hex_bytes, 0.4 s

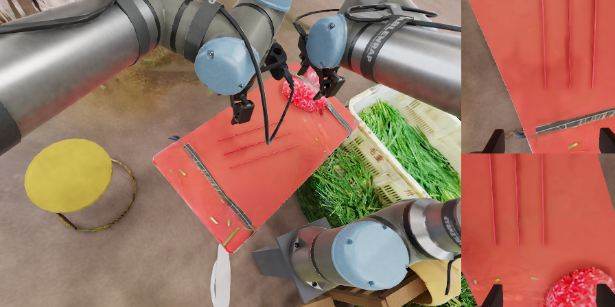R 321 517 466, 0 100 0, -40 0 92, 87. L 87 514 361, 0 100 0, 40 0 -92, 87. Camera 1075, 16 90 41, 98 -18 0

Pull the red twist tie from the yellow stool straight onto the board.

done
